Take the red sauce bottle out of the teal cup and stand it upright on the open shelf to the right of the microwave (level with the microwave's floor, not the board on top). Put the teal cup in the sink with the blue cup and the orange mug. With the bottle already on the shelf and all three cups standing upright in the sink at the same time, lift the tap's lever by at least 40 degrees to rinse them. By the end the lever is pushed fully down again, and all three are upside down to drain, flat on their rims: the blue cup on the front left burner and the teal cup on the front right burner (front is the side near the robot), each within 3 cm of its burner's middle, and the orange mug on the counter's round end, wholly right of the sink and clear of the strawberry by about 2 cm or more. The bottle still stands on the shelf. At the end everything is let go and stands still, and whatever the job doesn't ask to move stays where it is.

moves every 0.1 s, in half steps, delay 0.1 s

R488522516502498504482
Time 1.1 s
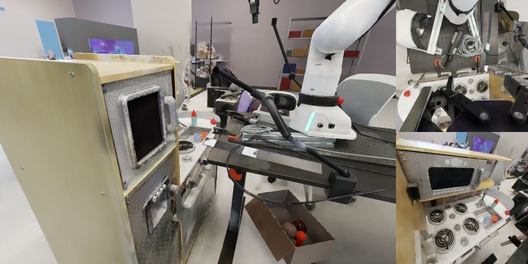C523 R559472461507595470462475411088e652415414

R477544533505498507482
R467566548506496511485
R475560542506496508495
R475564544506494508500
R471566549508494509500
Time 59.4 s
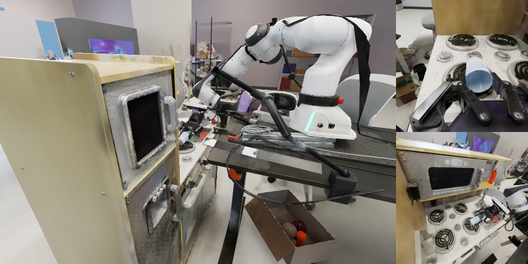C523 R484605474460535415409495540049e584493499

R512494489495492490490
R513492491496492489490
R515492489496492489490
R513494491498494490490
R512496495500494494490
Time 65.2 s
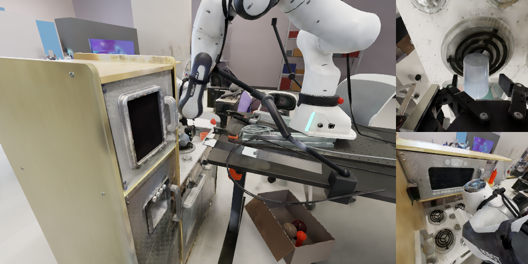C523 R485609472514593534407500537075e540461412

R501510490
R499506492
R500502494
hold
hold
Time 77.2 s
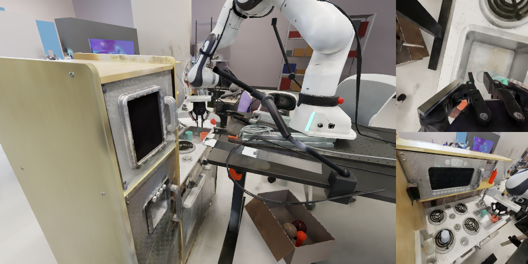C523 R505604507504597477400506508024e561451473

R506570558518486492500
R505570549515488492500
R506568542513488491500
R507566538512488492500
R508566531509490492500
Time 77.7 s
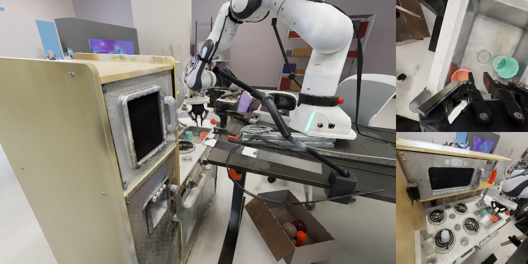C523 R504608520509599489400509501024e557457472

R510564522508492494500
R510562516507492492500
R512560510505494494500
R512558508505494494500
R515558507502494494500
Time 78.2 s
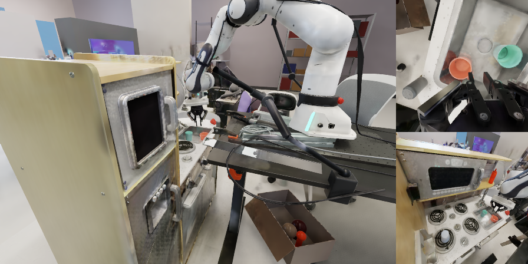C523 R503610526512599495401511498024e555461471

R515558507502494494500
R516556503502494494500
R517556496500496494500
R518554489500496494500
R517552486
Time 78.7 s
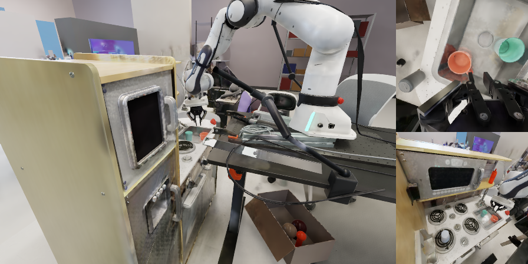C523 R503610529512599498401512496024e554463471

R520552486
R520552486
R516546487
R508534491
R497516497
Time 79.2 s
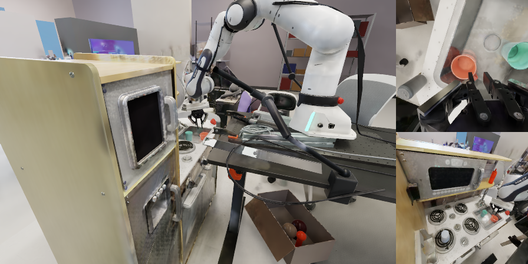C523 R506616527516599498401516495024e553466472

R492502501
R493494502
R497492503
R501494498
R503494497
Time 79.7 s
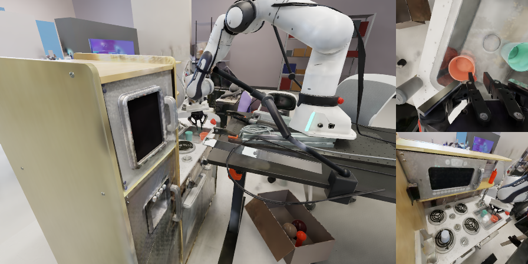C523 R505618528515599497401515495024e553468473

R504496495
R504496495
R504496495
R504496495
R504496495
R504496498510504501500
R504496498520510499500
R505498497530514496500
R505498497535516496500
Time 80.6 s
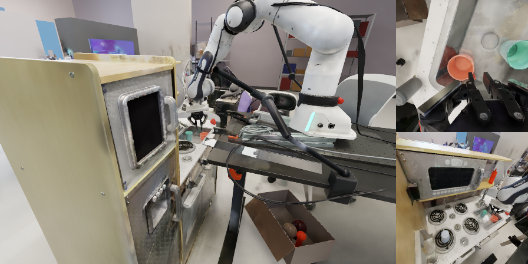C523 R505618528513599502401513498024e552467471

R504498495538518496500
R506498500538518496500
R506500505528512498500
R505506510518506497500
R507514514510504498500
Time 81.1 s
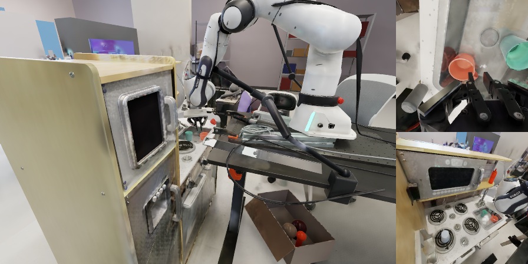C523 R505617526516597519402514510024e545467459

R507520519507502498500
R506532521
R503542518
R501554520
R499564523
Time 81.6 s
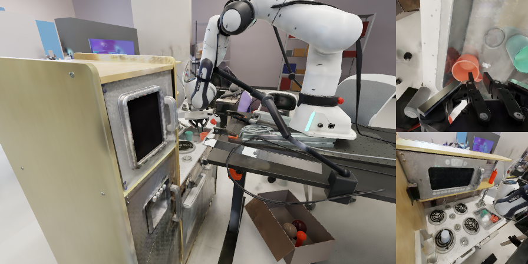C523 R507620526517596520402515512024e544469458

R495558524
R490550523
R487536521
R484526518
R483518517503500503476
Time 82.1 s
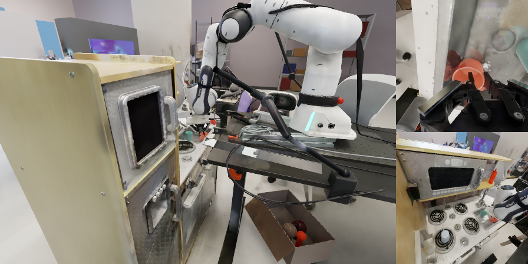C523 R509627527518596521402516512024e543474459

R484514515503500503476
R485514514503500503479
R488514514502500501490
R491514511502500501495
R494514510502500501495
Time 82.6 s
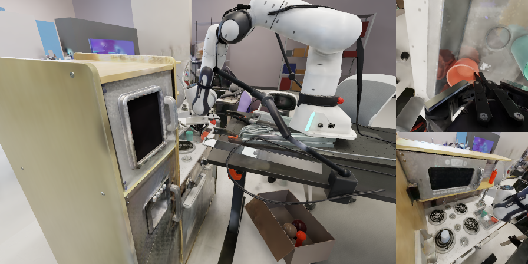C523 R508627528517596522402514512005e543475459

R498514506
R499514504
R500512503
R500512503
R502512501
R499496502
R496480502
R490442502492502503495
R486404504482502506496
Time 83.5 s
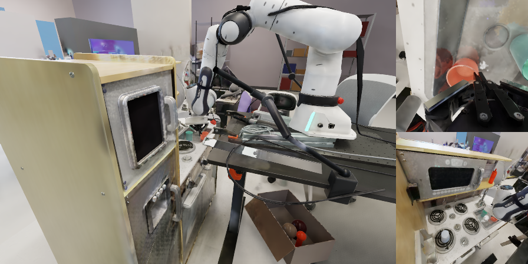C523 R506627529516596523402514512005e544475460

R486380485474502512495
R492366464466500515495
R503384426462498523495
R516408392462496525496
R523434385468494522495
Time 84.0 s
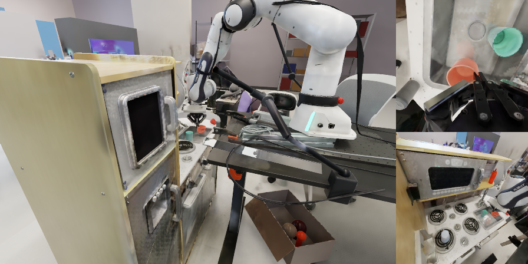C523 R501614529505599510401504513005e551464468

R520446379469492524495
R514452377469492526495
R512456394472492523495
R507452397468492525495
R501450398463490524495
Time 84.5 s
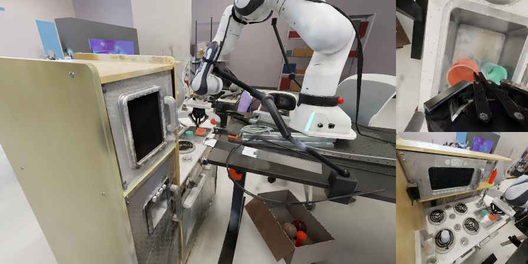C523 R500610512489599490401490513005e562455476

R503454420472490518495
R497456421467490517495
R491460413460488513496
R477462404451488513495
R469468407446488514495
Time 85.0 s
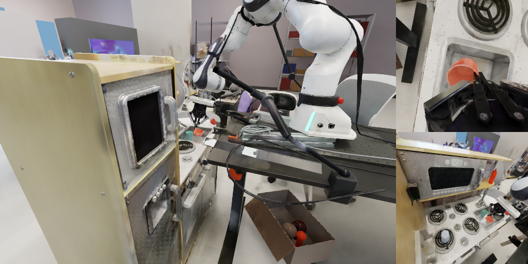C523 R497605499477592469403481515005e574455486

R458472417443490514495e539550547
R452478424443490514495
R445480429441492513496
R444482433443492511495
R455484448457494510495
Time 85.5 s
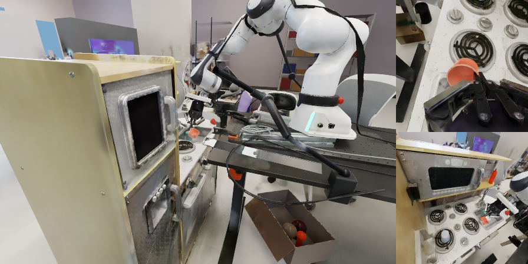C523 R490601486472575440404480520005e580463493

R458486453460494510495
R463484455462494510495
R466482457464494508496
R475482465471494506496
R482490472475494508495
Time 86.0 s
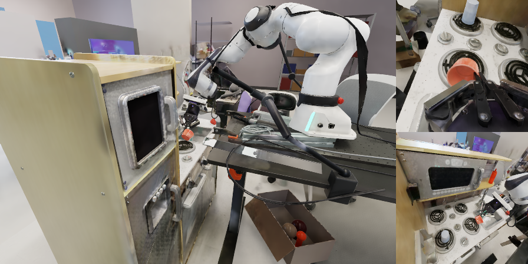C523 R482601480468558425405480525005e580476497

R490496475478494507495
R494498476478494507496
R494500476478494507496
R494498476478494510496
R493498478478494510496
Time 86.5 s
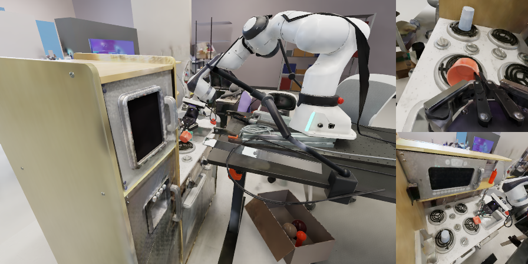C523 R480604478466549419406481528005e580486497

R496498478482494508496
R498498477488494505495
R500498476492492503495
R501498474496492502496
R501498474499492502495
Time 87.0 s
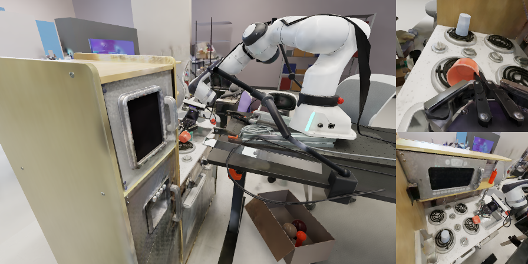C523 R479604479464541416407480530005e580492498

R504498474499492502495
R505498476499492502496
R506498481498494499495
R506498490
R507498501
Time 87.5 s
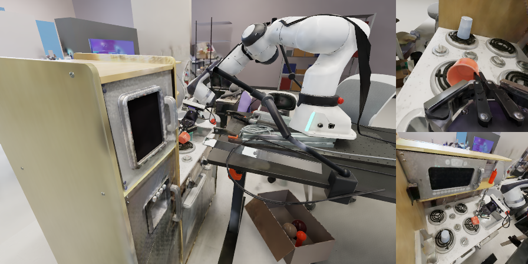C523 R479604475466539415406479528005e579492497

R508498507
R509498508
R509498508
R508498507
R506498508
R505498507
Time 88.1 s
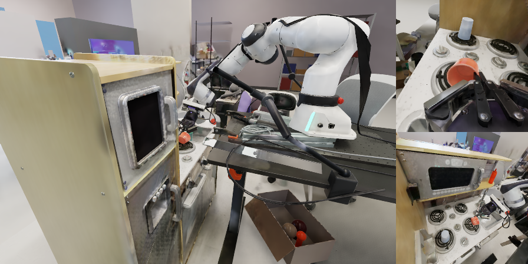C523 R479604475466539414406480527005e579492497

R503498505
hold
hold
R498498496
R498498496
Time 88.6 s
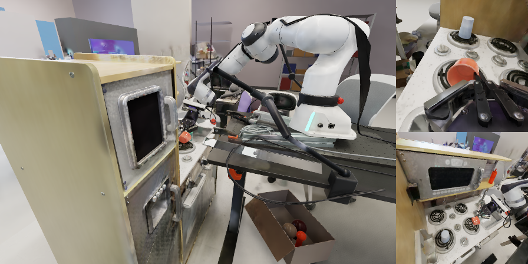C523 R480604476467540414406480527005e579492497

R498498496
R498498496
R498498496
R498500496
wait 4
R501506498499496502496
R503514497499492502496
R503518497499492502496
R501520498497494500496
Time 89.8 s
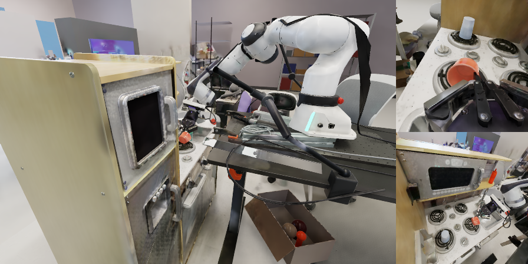C523 R480604475468540414406480526005e578492497

R501520498
R502520501
R502518501497496500518
R502516501497496500518e485520490
R502516501497496500517e482520490
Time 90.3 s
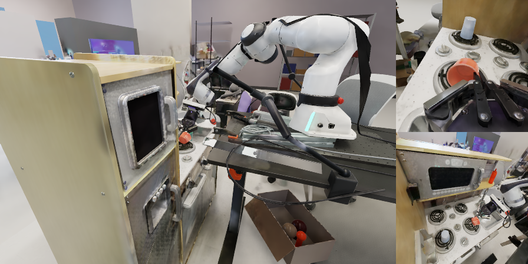C523 R480604475469540414405480525011e578492496

R495512503496498502506
R488502505496502505500
R486496507495502506500
R493490520495502506500
R501486533496502505500
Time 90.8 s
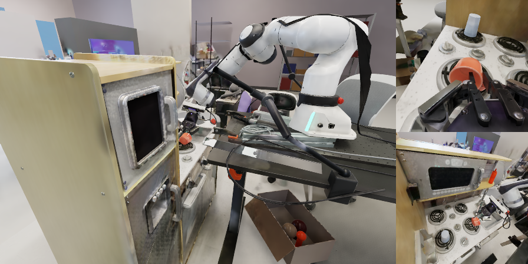C523 R481606474471541413405481523022e576493496

R509482545
R515476553
R515460534511506491540
R517448514523510480540
R518434492535514469540
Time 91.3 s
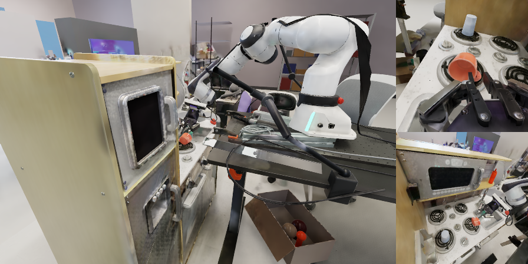C523 R482604482470541414405480524030e577490496

R522426477543516463540e492296467
R530424468548516460532e488288447
R542428467551516459522
R547434470554518459513
R550440472554520462500
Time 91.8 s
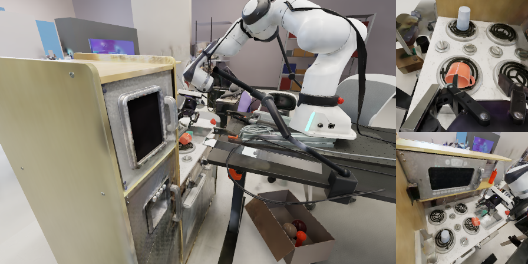C523 R480593480472565429405491529075e574466491

R548448475554522465500
R545454478554522468500
R541460480555522470500
R538466480556520472500
R534474482559516474500
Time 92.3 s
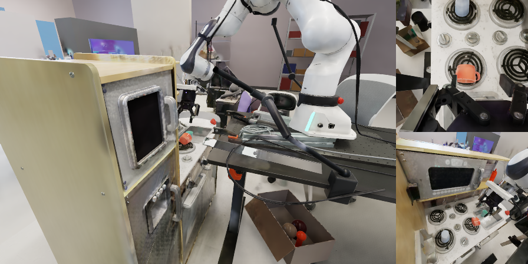C523 R483586476481587455408499538077e568444474

R530482481559514477500
R524490481560512480500
R520498480557512483500
R514508481557510486500
R510518482557508486500
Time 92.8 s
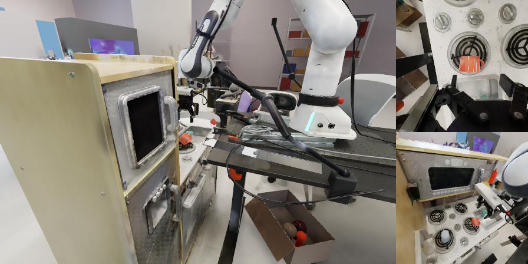C523 R485585474494599491410499544077e559435450

R507530482556504487500
R502540483556504487500
R497554485552502489500
R495560490546502490500
R490558496540500490500
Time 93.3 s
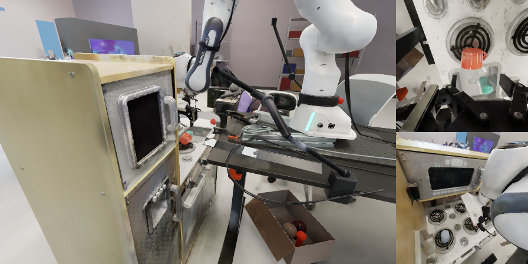C523 R485589470504597525412492546077e551439424

R492554503535500490500
R495546506529500491500
R498540506523500491500
R499536504521500491500
R502534501518500492500
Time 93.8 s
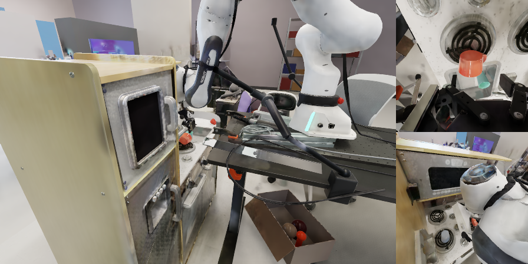C523 R483595469508590543411487544077e545450408

R503534500518500492500
R504530498514500493500
R506524500510500495500
R508520499507500495500
R510516501
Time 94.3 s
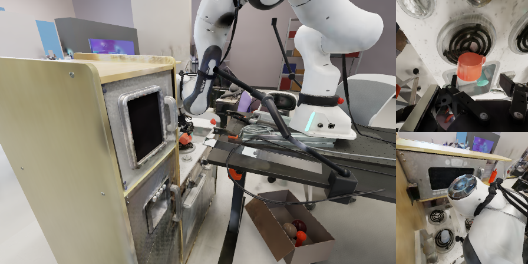C523 R482598469511586551411485544077e544455402

R511516499
R511516499
R511514496
R507512495
R504510493
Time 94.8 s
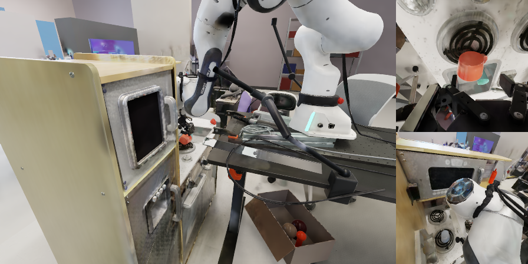C523 R483599470512584553411485543077e544457401

R501506496
hold
hold
hold
hold
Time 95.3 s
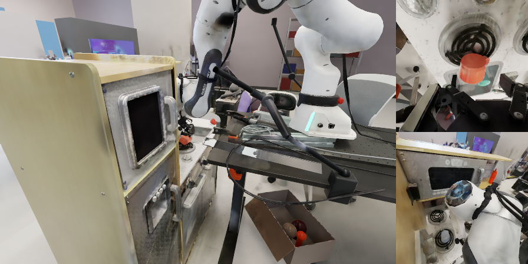C523 R483600469512584552411486544077e543457402

hold
R501498496
R501498496
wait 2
R500496500
R502518501497504500500
R503540505496510502500
R505556510496510502500
R503568515497508500500
R501562514499506502500
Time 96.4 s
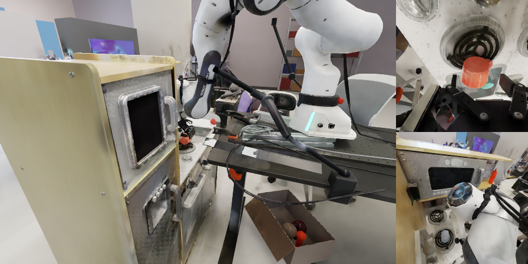C523 R484603469514585550412487546077e542459404

R496552510
R493538505
R490526502
R490520502499502504460
R493516502499502504460
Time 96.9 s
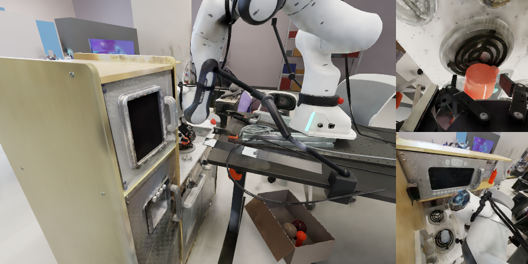C523 R485609471515585550413488547075e540464405

R495516503499502504460
R496514502499500504460
R496512502500500503460
R496512502500498503460
R496512502500498503460
